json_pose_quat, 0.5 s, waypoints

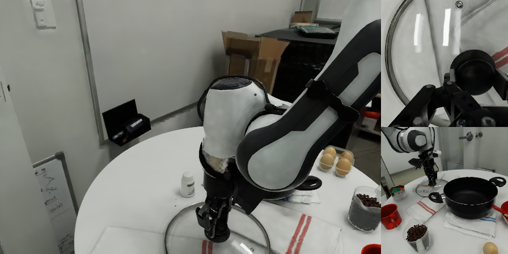R 652 120 54, 0 0 -100, 10 100 0, 46. Camera 459 507 527, 51 -73 -46, -82 -58 2
{"arm": {"position": [0.652, 0.120, 0.054], "rotation": [0.002, -0.048, -0.999, -0.001], "gripper": 0.046}}

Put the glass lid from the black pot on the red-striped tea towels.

{"arm": {"position": [0.654, 0.120, 0.054], "rotation": [0.000, -0.048, -0.999, 0.000], "gripper": 0.060}}
